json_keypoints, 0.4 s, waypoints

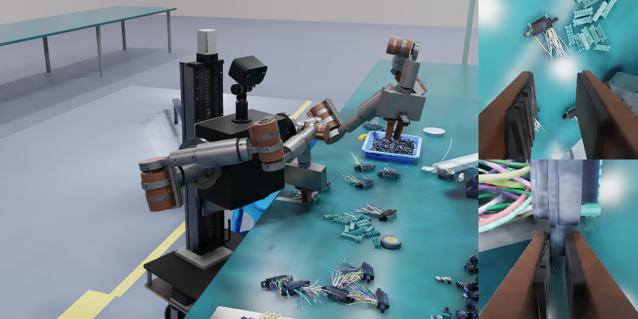R 293 109 24, -4 20 -98, 98 21 0, 8. L 533 246 286, -10 -16 -98, -44 -88 19, 23. Base. Camera 1448 -1393 861, -66 67 -34, 71 71 0
{"right": {"points": [298.4, 85.2, 141.6, 279.7, 106.2, 24.1, 307.2, 112.1, 24.2]}, "left": {"points": [544.5, 264.7, 404.2, 523.4, 226.6, 290.4, 542.1, 264.6, 282.4]}, "base": [0.0, 0.0, 0.000]}

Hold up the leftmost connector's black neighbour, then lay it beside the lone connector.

{"right": {"points": [296.9, 85.1, 139.2, 270.5, 104.1, 21.7, 312.8, 113.5, 21.7]}, "left": {"points": [544.4, 264.7, 404.6, 523.5, 227.1, 290.6, 541.9, 264.4, 282.7]}}
